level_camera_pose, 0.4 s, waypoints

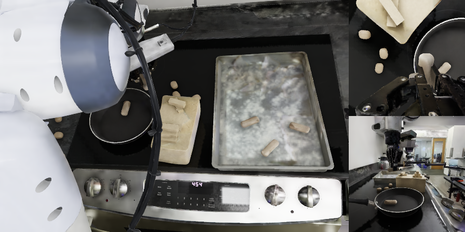R -213 722 662, 0 100 -1, -88 -1 -48, 15. Camera 872, -14 80 59, 99 17 0
R447681415500600499412499452015

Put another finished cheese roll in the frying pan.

R433698410501600500406501465000
